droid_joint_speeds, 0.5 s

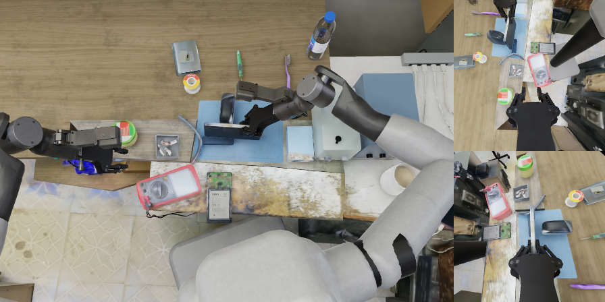R joints 50 62 -63 -102 47 42 41, 409 -144 100, 16 62 -77, 89 -42 -16, 12. L joints -108 54 121 -84 -50 -2 -74, 410 179 191, -18 -55 -82, -95 31 0, 31. Camera 94 22 1142, 25 -9 -96, -35 -93 0

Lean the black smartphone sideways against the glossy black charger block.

[0.09, -0.10, -0.07, 0.14, -0.13, -0.07, 0.15, 1.00, -0.06, -0.02, 0.09, 0.00, -0.04, -0.02, 0.02, 0.56]
